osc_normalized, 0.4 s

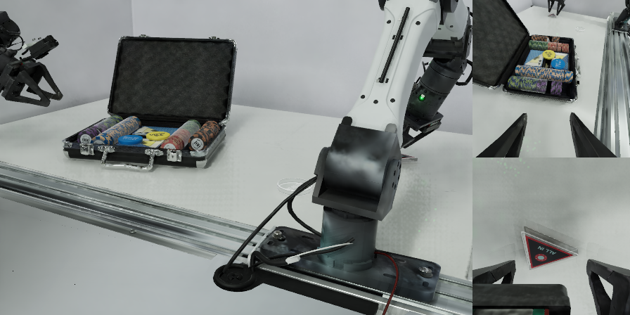R 470 -372 32, 16 39 -91, -95 31 -3, 80. L 187 293 113, 34 -75 -57, -91 -42 0, 62. Camera -497 -514 318, 84 44 -32, 47 -88 1

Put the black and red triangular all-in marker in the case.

[-0.008, -0.002, -0.013, -0.007, 0.019, 0.003, -0.57, 0.000, 0.000, 0.000, 0.000, 0.000, 0.000, -0.30]
